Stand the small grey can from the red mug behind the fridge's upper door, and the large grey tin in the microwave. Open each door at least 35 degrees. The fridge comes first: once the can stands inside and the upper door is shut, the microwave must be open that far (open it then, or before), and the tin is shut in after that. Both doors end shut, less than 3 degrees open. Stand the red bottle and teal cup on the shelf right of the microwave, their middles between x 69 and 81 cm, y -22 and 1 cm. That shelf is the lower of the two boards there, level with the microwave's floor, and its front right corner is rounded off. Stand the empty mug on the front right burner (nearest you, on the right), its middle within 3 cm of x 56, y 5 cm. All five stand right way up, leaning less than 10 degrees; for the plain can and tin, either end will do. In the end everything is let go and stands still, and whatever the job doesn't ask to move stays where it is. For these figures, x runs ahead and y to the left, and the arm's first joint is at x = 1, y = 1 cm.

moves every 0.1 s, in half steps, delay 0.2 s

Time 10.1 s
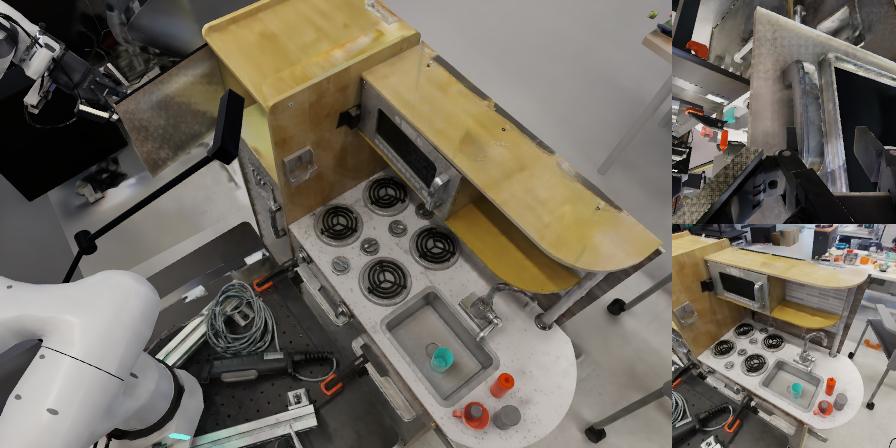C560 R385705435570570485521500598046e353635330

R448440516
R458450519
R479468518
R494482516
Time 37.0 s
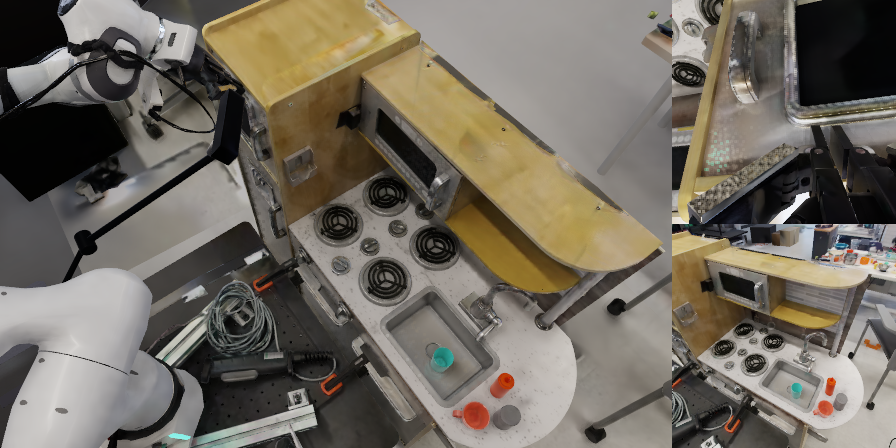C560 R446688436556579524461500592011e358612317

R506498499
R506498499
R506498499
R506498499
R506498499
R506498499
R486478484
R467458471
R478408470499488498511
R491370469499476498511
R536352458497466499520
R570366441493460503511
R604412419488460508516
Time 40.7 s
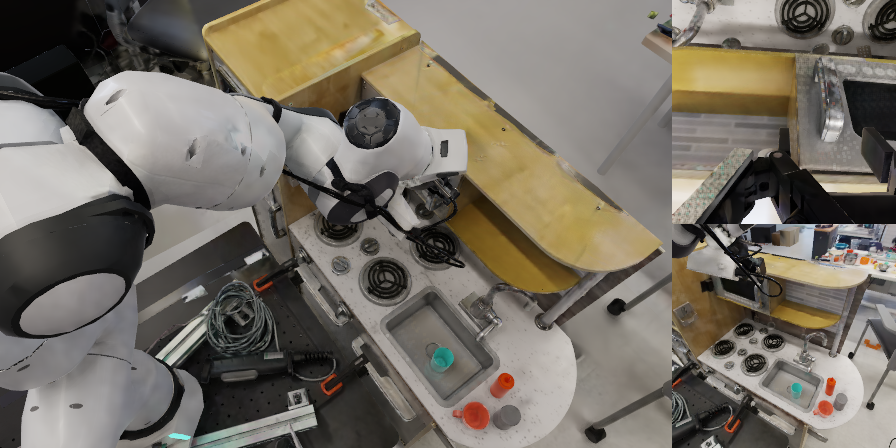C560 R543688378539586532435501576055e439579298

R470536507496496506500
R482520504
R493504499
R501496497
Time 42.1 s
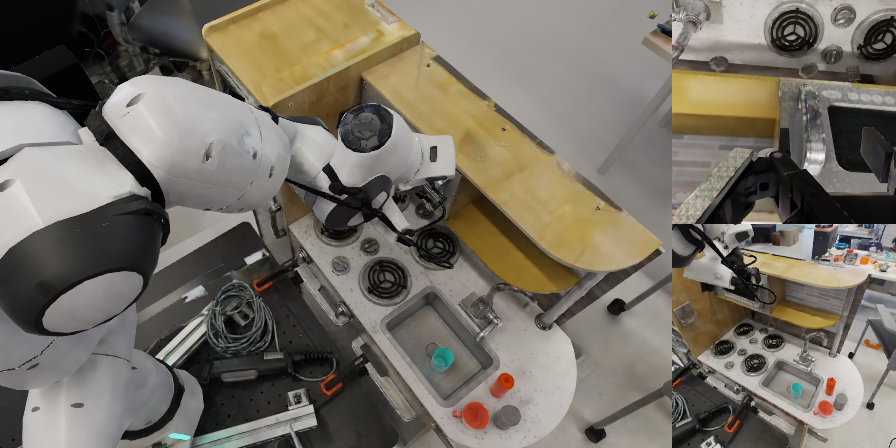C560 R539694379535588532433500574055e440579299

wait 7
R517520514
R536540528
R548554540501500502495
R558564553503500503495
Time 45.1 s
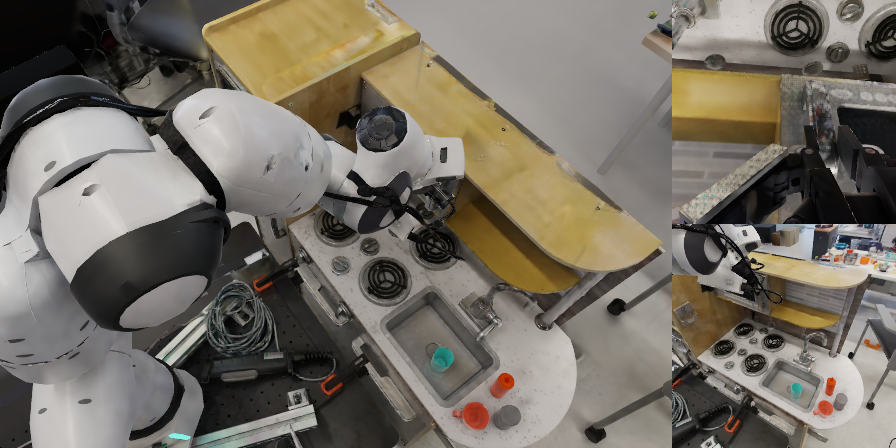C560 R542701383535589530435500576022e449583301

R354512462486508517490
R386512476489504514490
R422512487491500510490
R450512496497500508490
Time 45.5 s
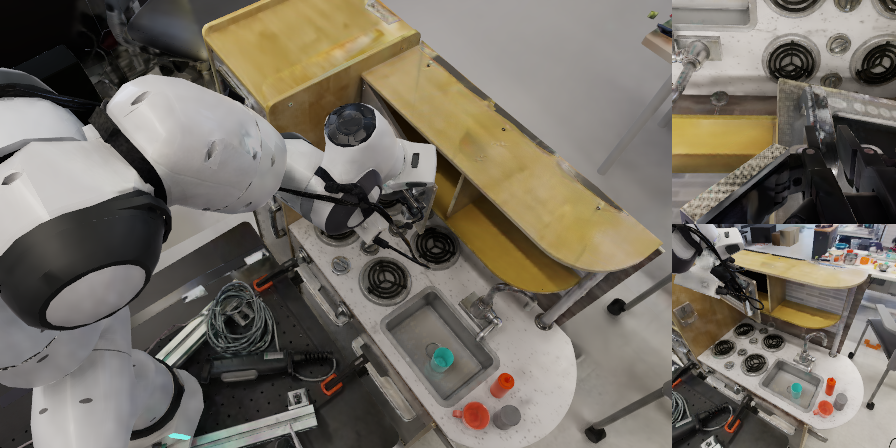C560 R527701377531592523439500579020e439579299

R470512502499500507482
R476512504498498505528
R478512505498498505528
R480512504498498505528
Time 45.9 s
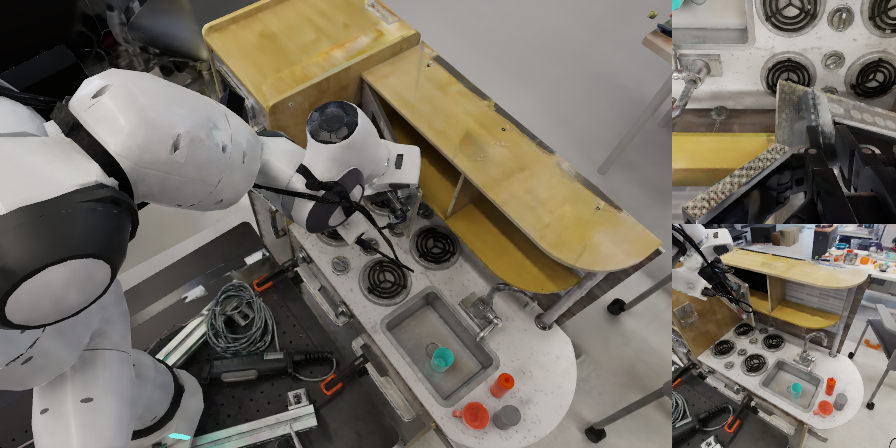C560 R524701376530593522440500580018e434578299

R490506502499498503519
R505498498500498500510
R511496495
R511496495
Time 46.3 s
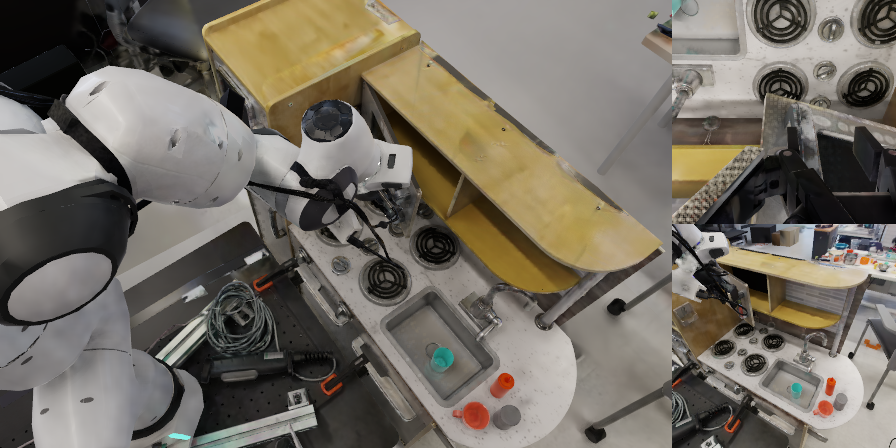C560 R520703377527594522439499579046e434578299

R511496495
R509496496
R508496499
R506496499
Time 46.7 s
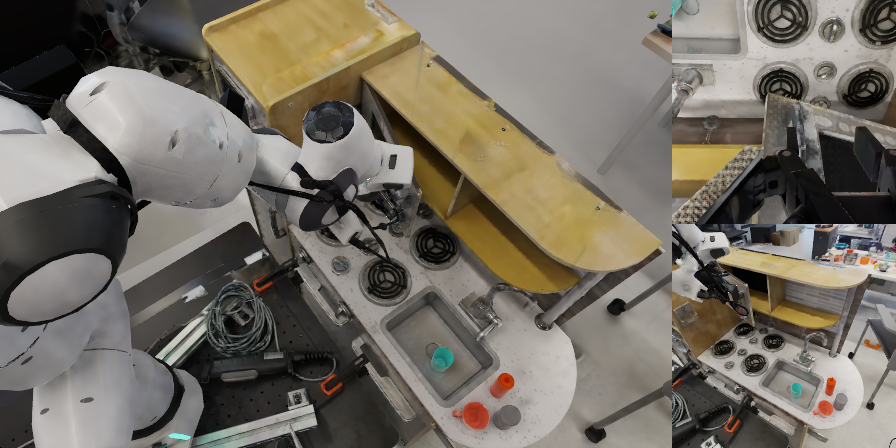C560 R520703376527594522439499579046e434578299

R504496500
R498470496
R490444493
R485412496498488501493
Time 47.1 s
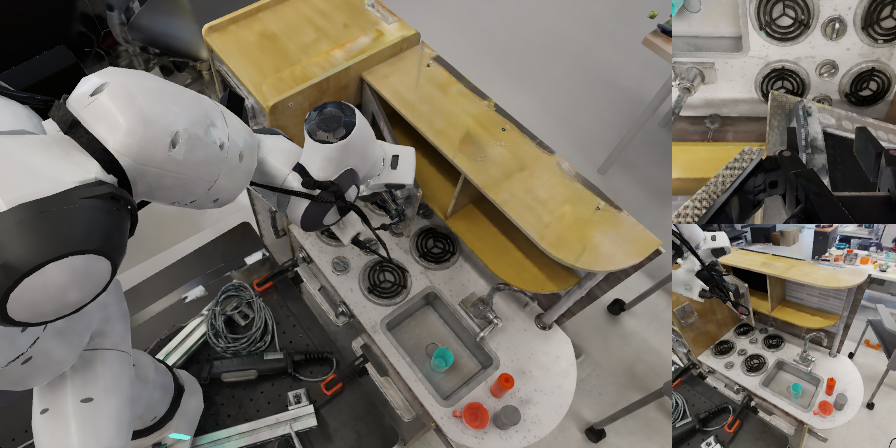C560 R521703376528594522439499579046e433578299

R479390503496474502493
R477384512496462502486
R481388515496454502492
R506410524495452502485
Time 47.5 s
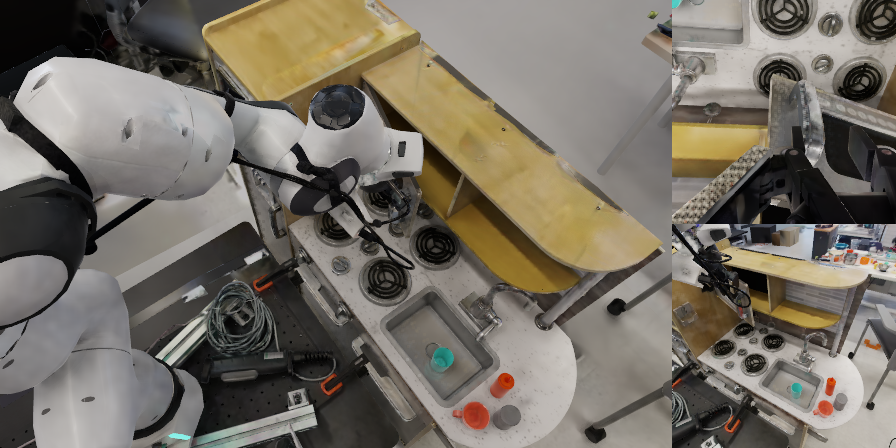C560 R521690376525594524432499573037e426576296

R531430535494452505492
R564462546492458508488
R591488556492464508494
R605518563491468510491
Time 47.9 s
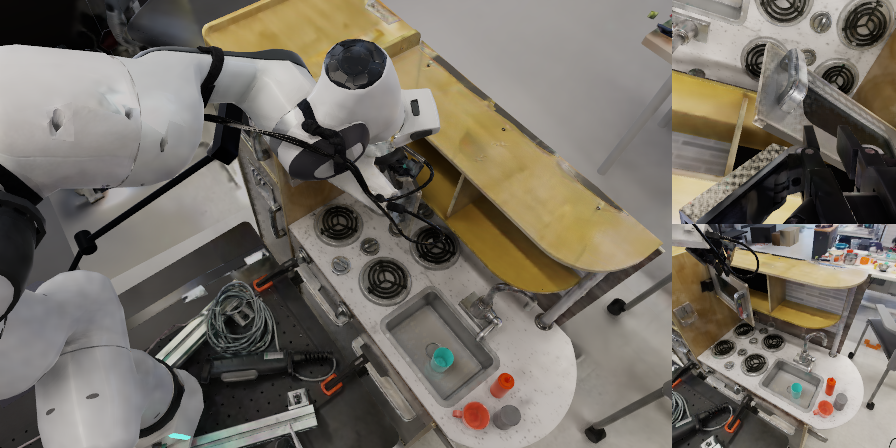C560 R523675379519595526416502555021e423576295

R612542564491470509495
R589570552490478507500
R565590539492486506500
R535602524493492503500
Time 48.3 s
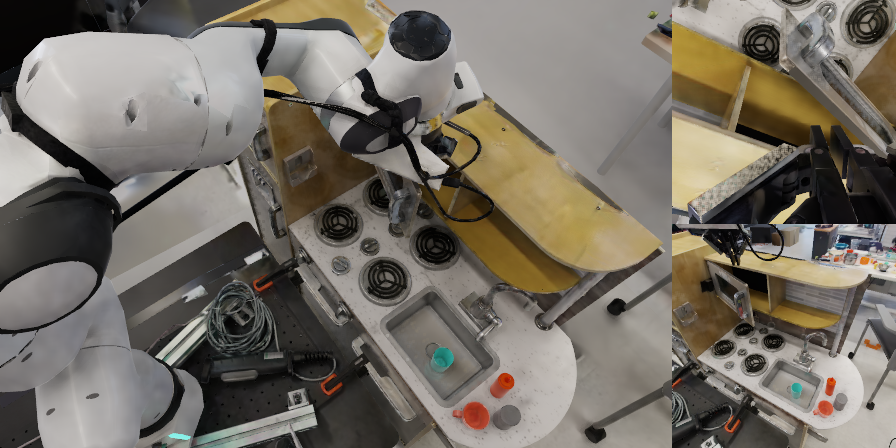C560 R536676386512596526409500542011e436579299

R517602514496496500500
R503590507
R490584502
R464560494
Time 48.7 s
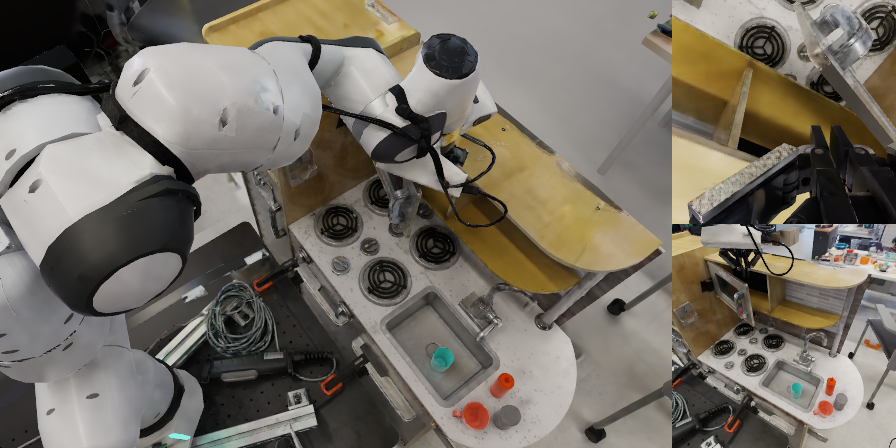C560 R539689389508597525408497539011e446582303

R444538488496498495500
R412514480498492495500
R384498471498488495500
R357494469498484496500
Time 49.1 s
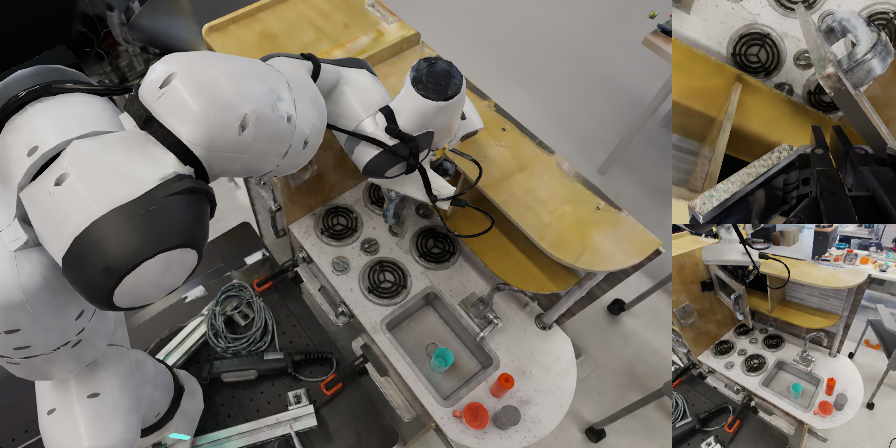C560 R534696388507597524407498537011e445582303

R342494470500482496500
R339498477500482496500
R341500483499482494500
R370502488499484494500
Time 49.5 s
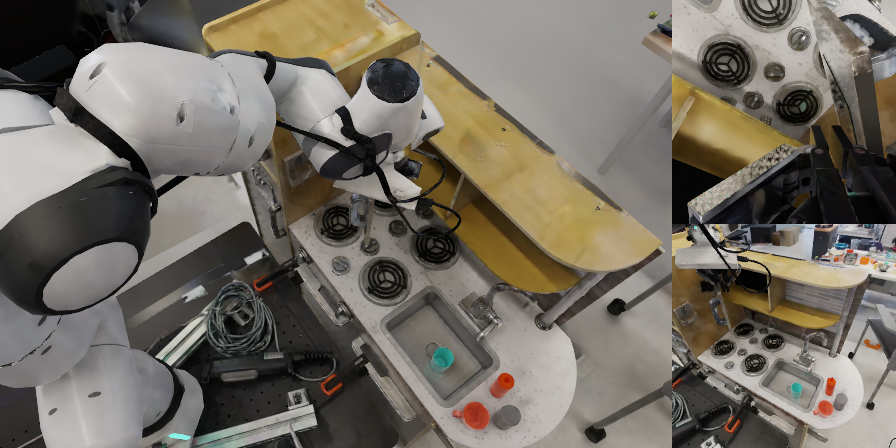C560 R514695387504597525404497528011e434578300

R397502491501488493500
R441502489501494493500
R471502489501498493500
R490502491
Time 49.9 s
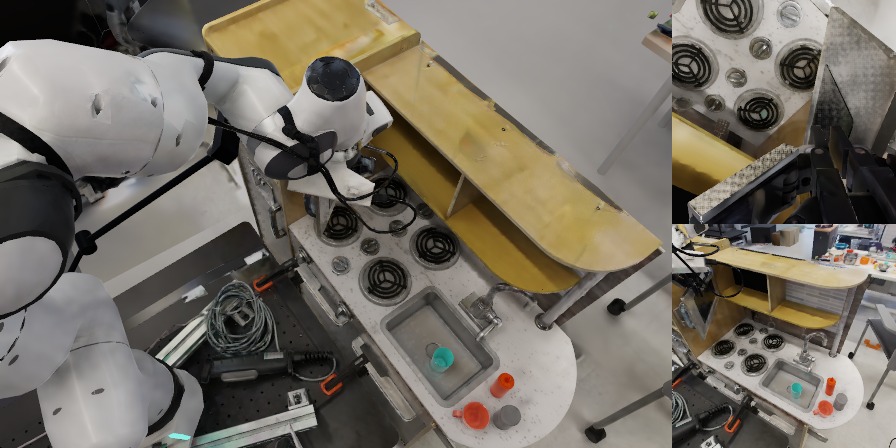C560 R497695387503597525402498520011e423576297

R496504495
R497504497
R497504497
R495504498
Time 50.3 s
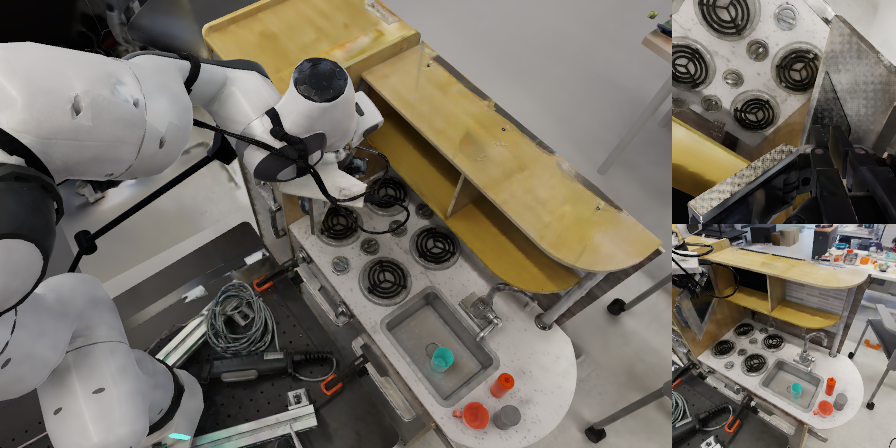C560 R496695386504597525402499520011e421576296

R496500500
hold
hold
hold
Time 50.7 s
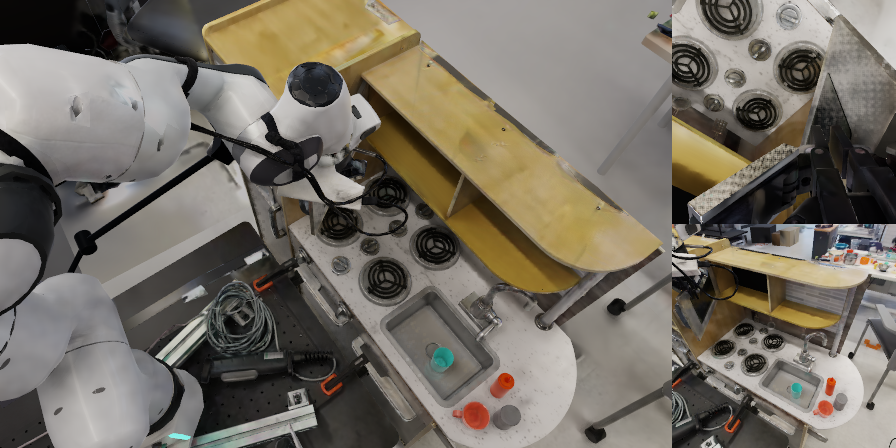C560 R496695386505597525402500520011e420576295

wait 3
R526494484
R551486466
R570468421514506498514
R576452381529510496514
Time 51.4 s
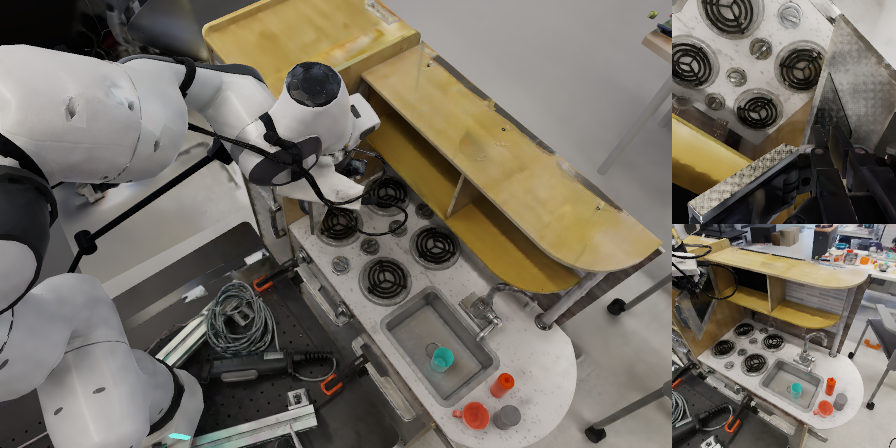C560 R497694385506597526402501520011e419576294

R564442343542514490528
R545438320550518484518
R529448314550520480533
R522458317549520478525
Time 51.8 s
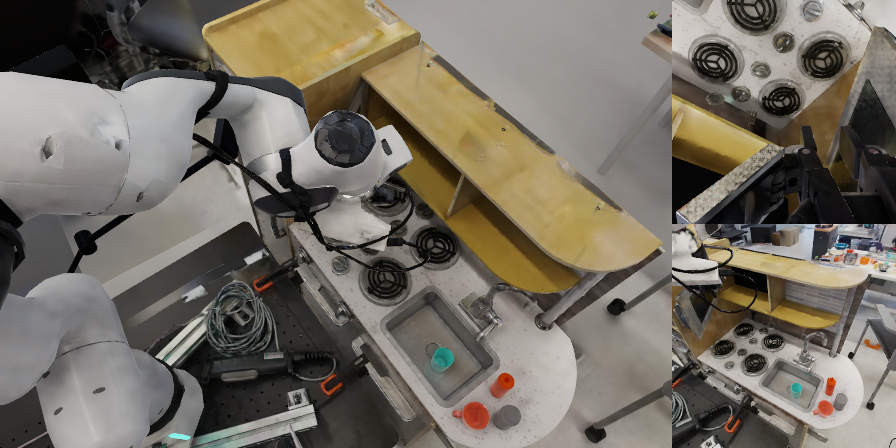C560 R510688366511590542404498529033e414576286

R529482325543520479529
R542504333535522480520
R562538348524522485520
R578564360513522490511
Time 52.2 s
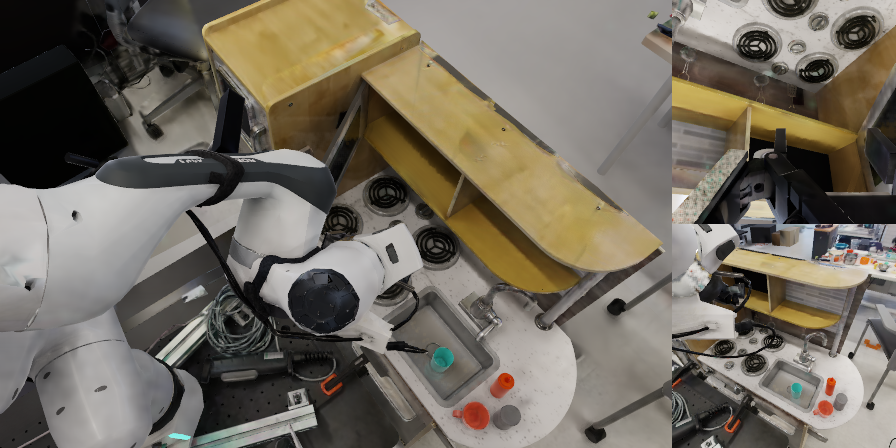C560 R516684337526576560409498541069e404578271

R593596380498520496514
R609622390486520502505
R622646406474518510505
R634664417465514515500
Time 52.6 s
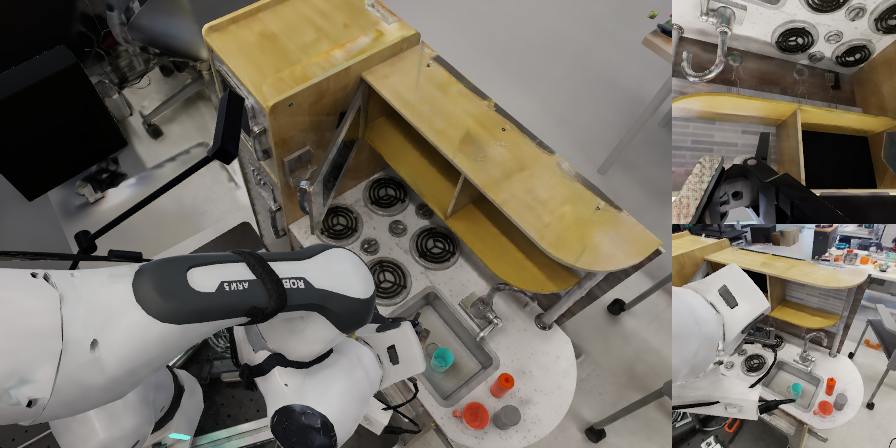C560 R524694318537568563415496553085e412579270

R638678426461512520500
R638688432460510522500
R637694435460510524500
R635696434460508524500
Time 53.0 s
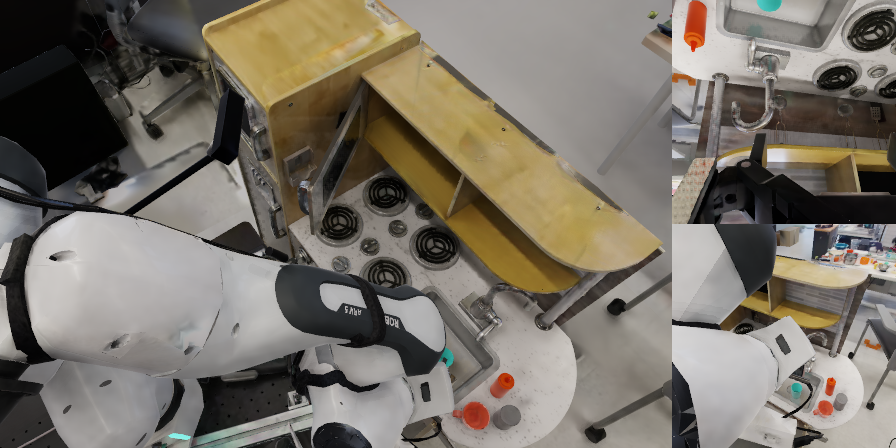C560 R538713307537578550422497563086e438580286

R634698436463510525500
R632698437468512525500
R626692440472514526500e668680583
R621688437475516527500
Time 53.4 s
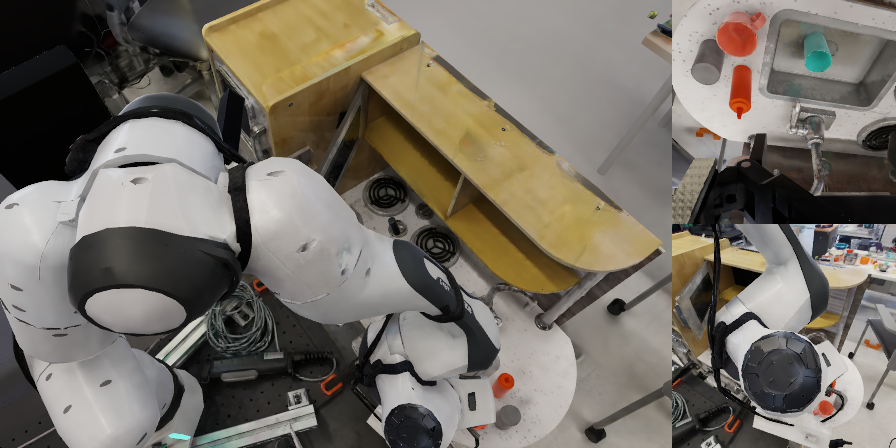C560 R554737299530590533426500568086e464594306

R600658445479512522500
R582628453482508519500
R556586469489504514500
R538552481495502509500
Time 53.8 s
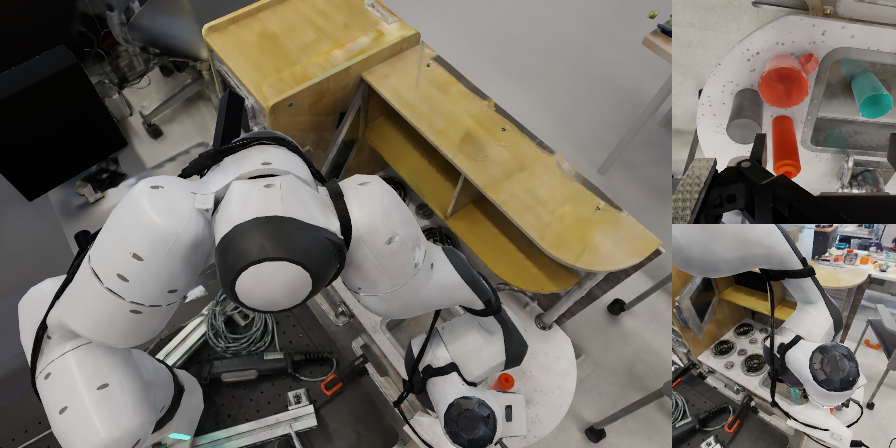C560 R567759292522595520432500573086e481612315

R523528488
R515516489
R510514489
R506514489
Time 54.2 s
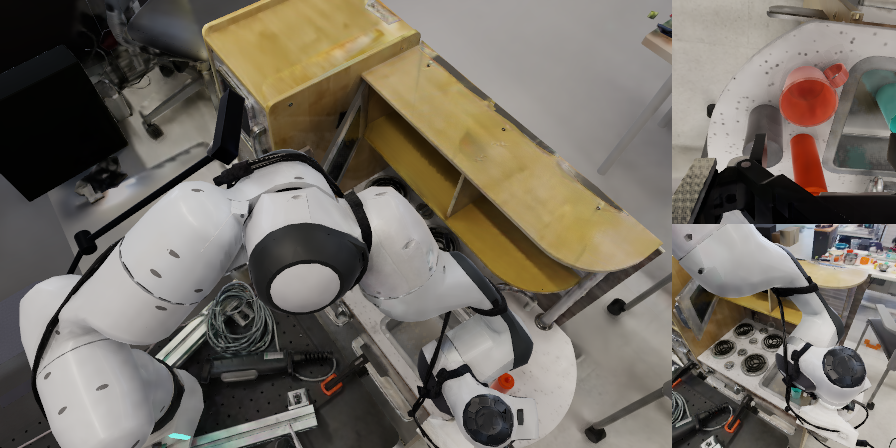C560 R570764291521596518433501574086e485620317

R504516489
R502514495
R500512500
R500506504
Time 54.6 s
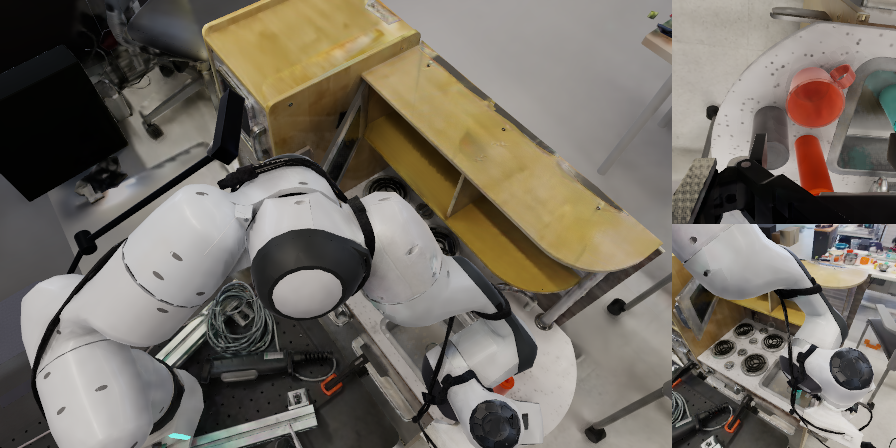C560 R571765289519596518433499574086e486621316

R500502504
R499498503
R500496500
R499496498
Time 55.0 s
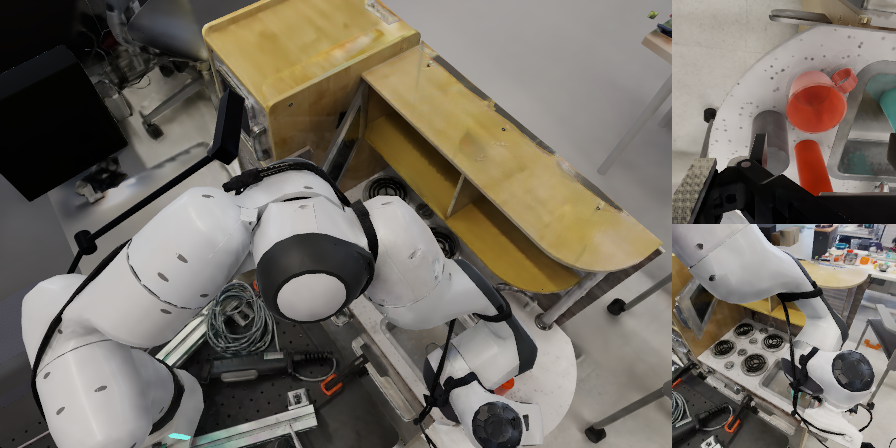C560 R571766290519597518432499574086e487623316

R499496498
R499496498
R499496498
R499496498
R499496498
R499496498
R503524503
R509550509
R513580514
R520606515
R523608512
R525600507
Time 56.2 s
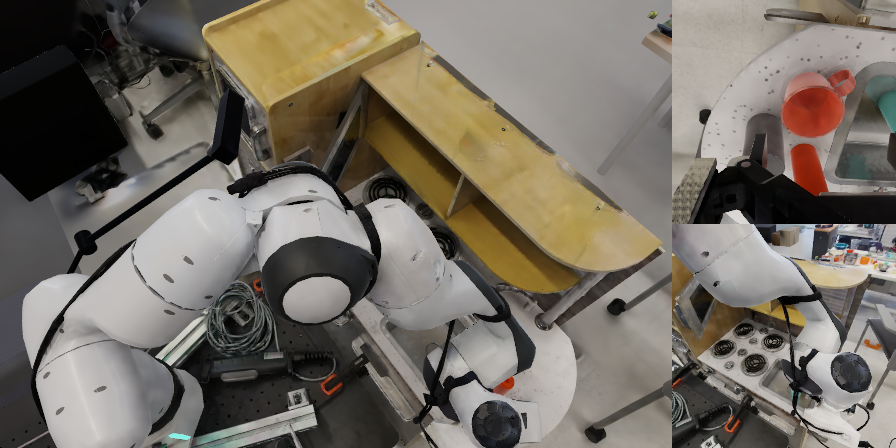C560 R571772292517597519432497573086e489627316

R522570501496500495500
R522544499498500495500
R519524498498500495500
R515512500499502494500
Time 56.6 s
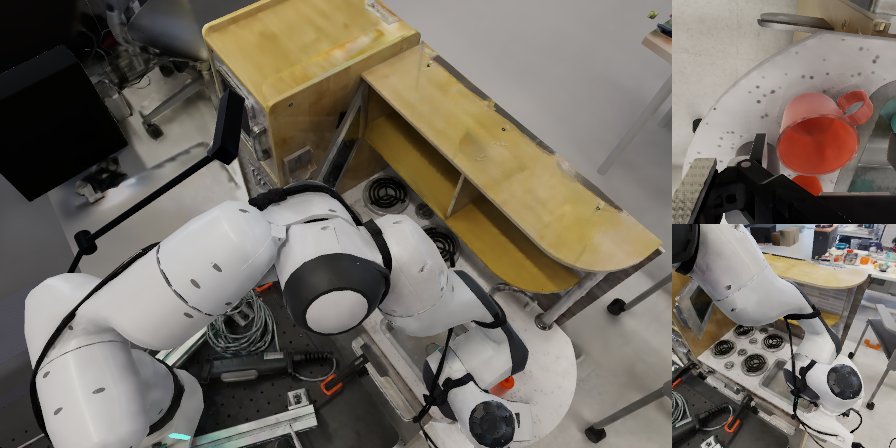C560 R572783293516597518432498573086e492635316

R513510499499502494460
R508510499499502494460
R504512500500500496460
R502510499499498498460
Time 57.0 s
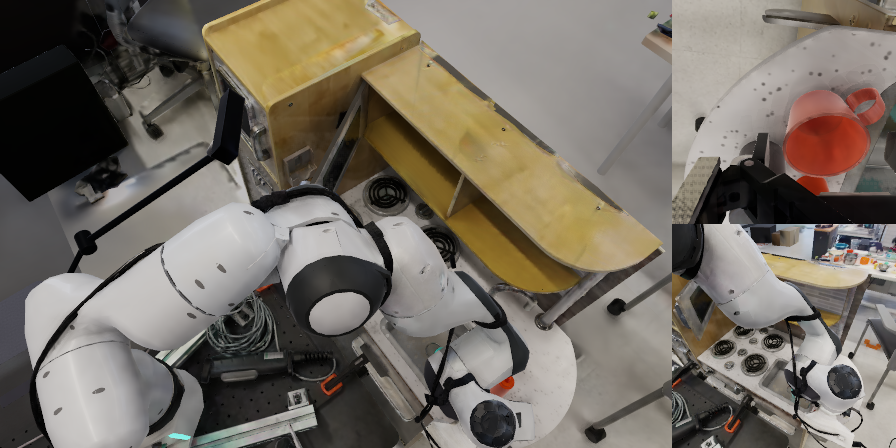C560 R574783293518597518433499574073e492637316

R502508499499498498460
R502504499499498498460
R499506498500498500460
R497506499500498500460
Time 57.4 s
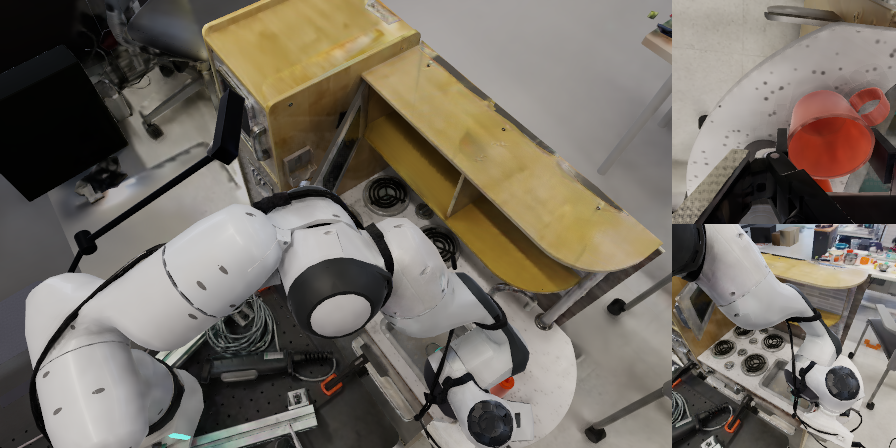C560 R575784293519597518433499574058e492638316

R497506499
R497506499
R497504499
R497504499
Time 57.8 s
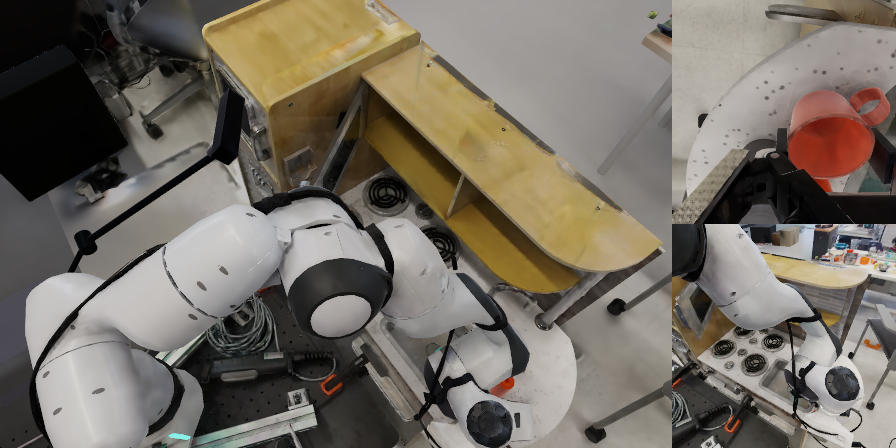C560 R575784293519596518432500573058e492637316

R497484497
R495464498
R488438497
R481412497
R476404500
R469402505
R466424508
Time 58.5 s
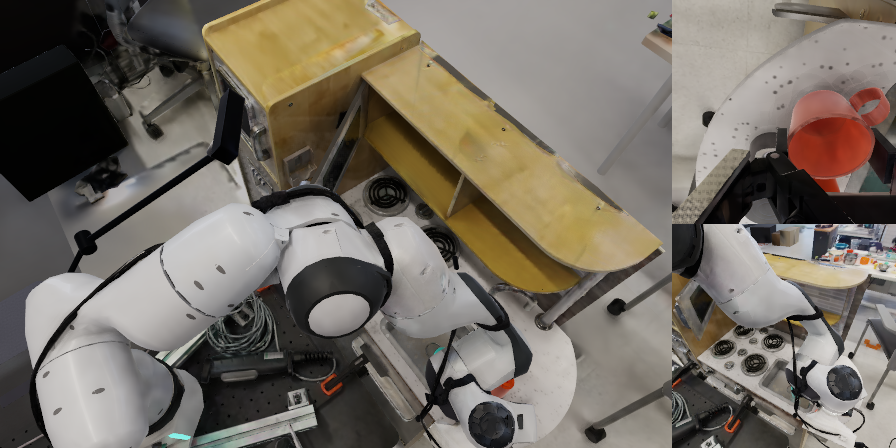C560 R576779291521596517433501574058e491635316

R465444509
R466462508501498506490
R468470508501498506490
R473472508501498506490
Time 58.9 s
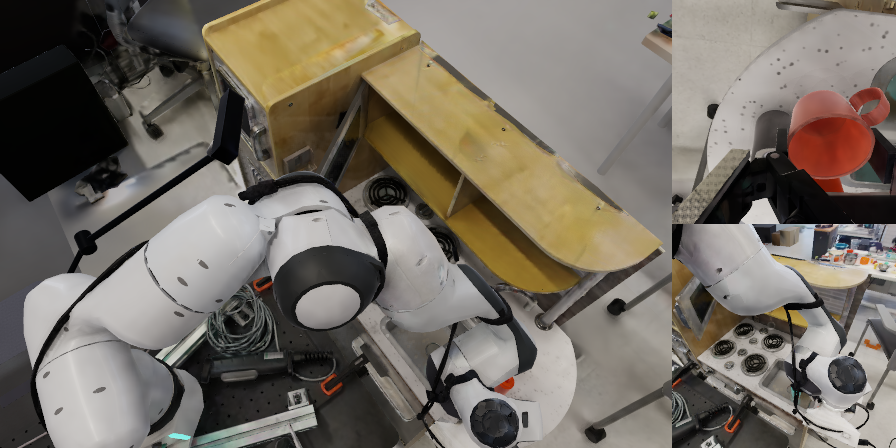C560 R575773292521596518433501574058e490629316

R475470507
R480472509
R484478507
R487488506
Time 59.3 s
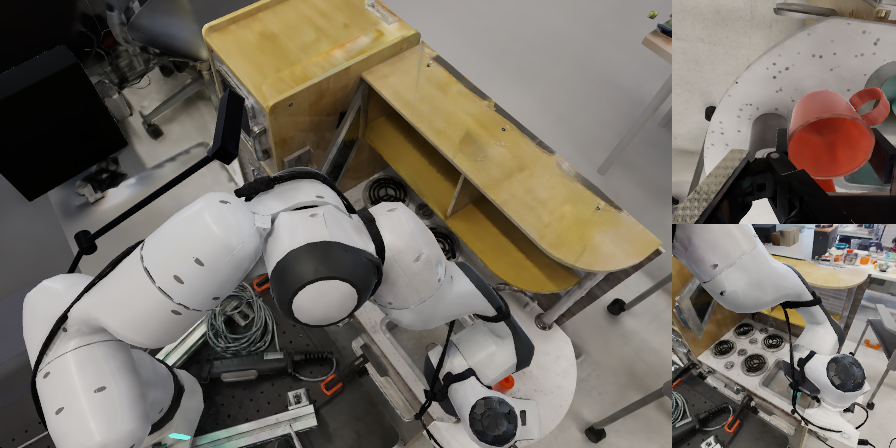C560 R573771292520597517431502572058e488627316

R495496502
hold
R504506498
R504506498
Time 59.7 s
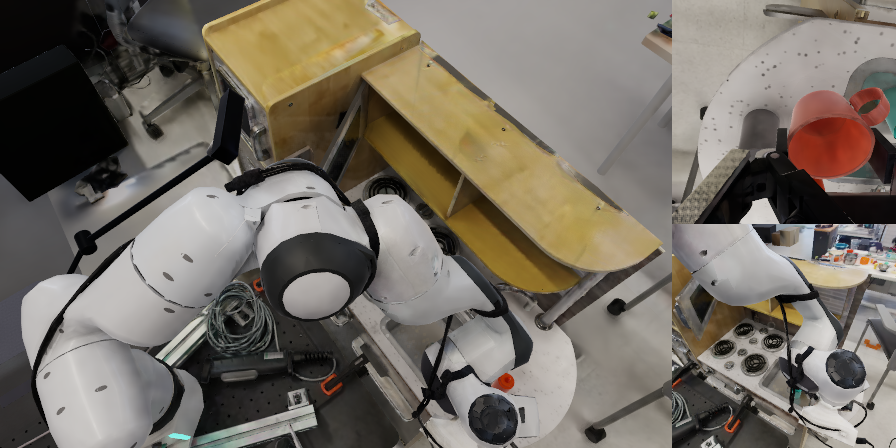C560 R571769293519597518432499573058e487624317

R505506498
R505506498
R505506498
R505506498
R505506498
R505506498
R497510528497488499490
R487512558497476499490
R470516610499456498490
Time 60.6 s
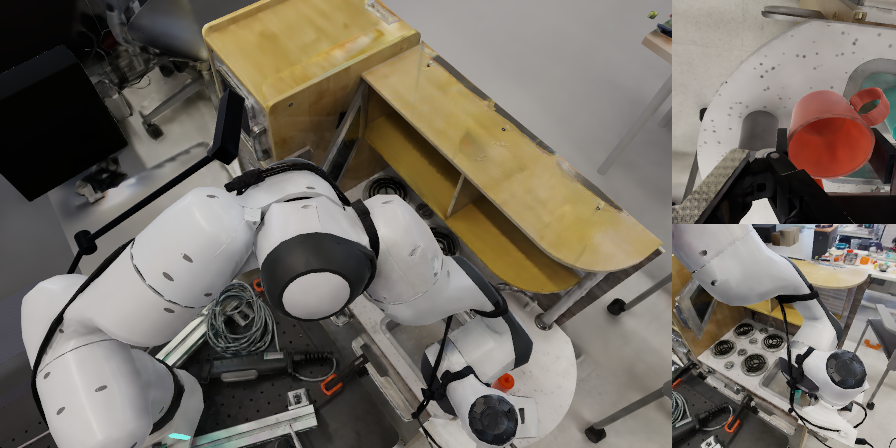C560 R571769293518597518432499573058e487624318

R457518648499442498490
R441516668499434498490
R430512673498430496490
R419506667498432496490
